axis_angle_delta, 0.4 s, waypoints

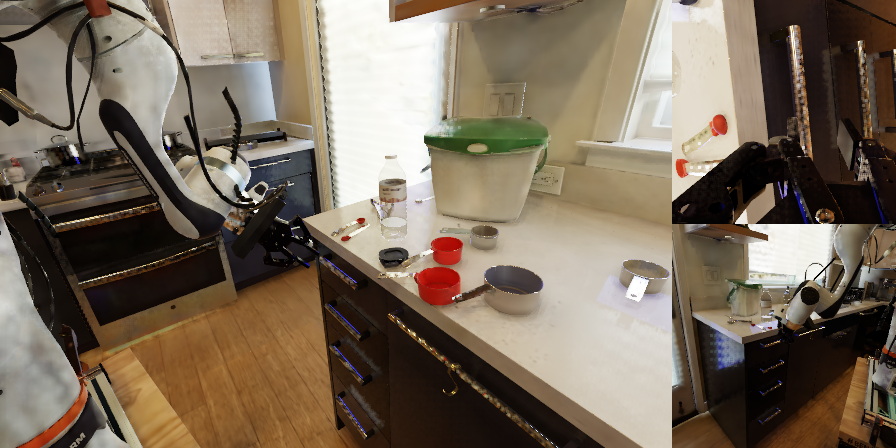R 511 60 -19, 55 -45 -70, -65 29 -70, 34. Camera 80 -479 372, 64 65 -41, 69 -72 -8

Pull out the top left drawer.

position: 2.2 3.4 -2.0; rotation: -0.76 -0.37 0.53 8.6; gripper: 3.4
